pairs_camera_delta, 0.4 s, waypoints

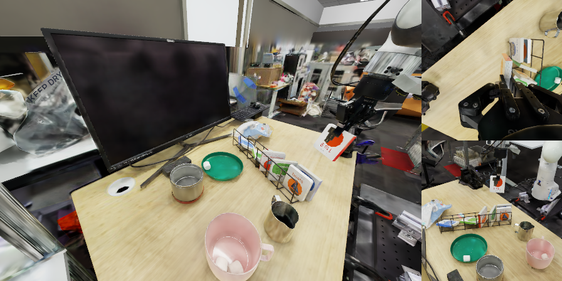R 425 -31 478, -19 83 52, -97 -7 -25, 13. Camera 444, 1 -86 -51

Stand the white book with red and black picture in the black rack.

position x=-130 y=+32 z=-51 rotation rx=+0.7 ry=-2.4 rz=-15.0 grip=-13
